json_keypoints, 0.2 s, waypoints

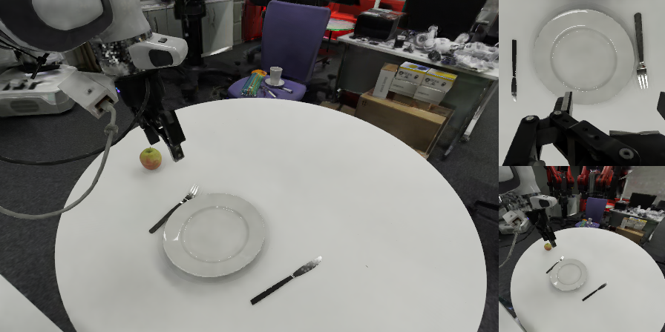R 453 -99 270, 8 -12 -99, 26 96 -10, 88. Camera 164 -444 584, 68 37 -64, 50 -87 2
{"arm": {"points": [443.1, -83.7, 388.4, 438.3, -150.2, 275.1, 466.8, -47.0, 264.4]}}

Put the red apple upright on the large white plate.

{"arm": {"points": [496.2, -17.0, 361.9, 487.9, -79.8, 246.6, 519.0, 22.9, 238.7]}}
